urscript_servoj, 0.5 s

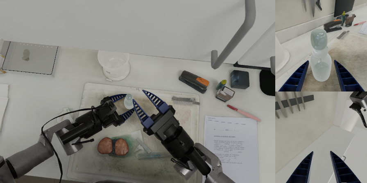R joints -16 -38 55 -90 -31 -51 88, 369 -8 264, 60 71 39, -77 64 1, 40. L joints -19 40 -54 -79 15 -17 73, 406 43 43, 62 -73 -27, -76 -65 1, 62. Camera 161 -22 986, 30 3 -95, 12 -99 0
servoj([-0.2767, -0.6662, 0.9520, -1.5639, -0.5335, -0.8952, 1.5321]) # right
rq_move(154) # right
servoj([-0.3276, 0.6973, -0.9338, -1.3851, 0.2667, -0.2929, 1.2764]) # left
rq_move(102) # left

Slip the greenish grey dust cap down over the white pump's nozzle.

rq_move(150) # right
servoj([-0.2972, 0.7361, -0.9182, -1.4478, 0.2668, -0.2724, 1.2818]) # left
rq_move(100) # left
